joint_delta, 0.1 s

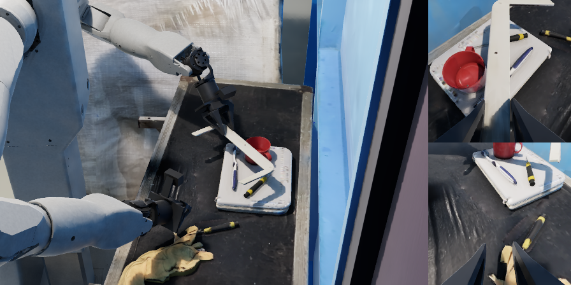R joints -32 -80 85 120 -50 5 -2, 375 -209 84, 53 67 -52, 78 -62 0, 32. L joints 15 45 -41 -112 32 45 17, 509 64 123, 38 -61 -69, -84 -54 1, 32. Camera 384 -1293 1139, 5 79 -62, 100 -7 0

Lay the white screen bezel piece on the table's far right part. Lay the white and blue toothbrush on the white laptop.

R514482507507497534478501 L532472473518482508508468
